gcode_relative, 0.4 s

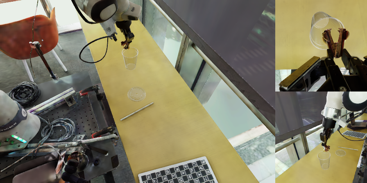R 574 258 212, 21 18 -96, -17 98 15, 24. Camera 356 -457 756, 21 56 -80, 94 -35 0

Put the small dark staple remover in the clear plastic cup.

G91 G1 X5.2 Y6.4 Z-15.3 A-3.0 B-1.6 C5.0 S0.0
